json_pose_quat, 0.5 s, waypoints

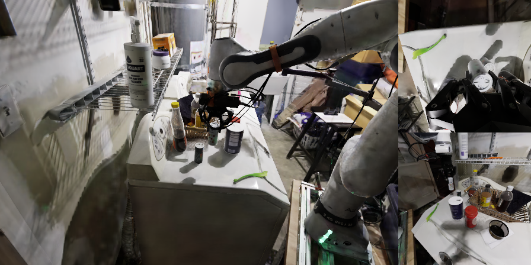R 496 -26 194, -1 0 -100, 95 30 -1, 42. Camera 267 662 621, 33 -78 -53, -90 -42 6
{"arm": {"position": [0.496, -0.026, 0.194], "rotation": [0.004, -0.593, -0.805, 0.000], "gripper": 0.042}}

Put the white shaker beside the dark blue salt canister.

{"arm": {"position": [0.409, -0.107, 0.103], "rotation": [0.002, -0.560, -0.828, 0.000], "gripper": 0.002}}
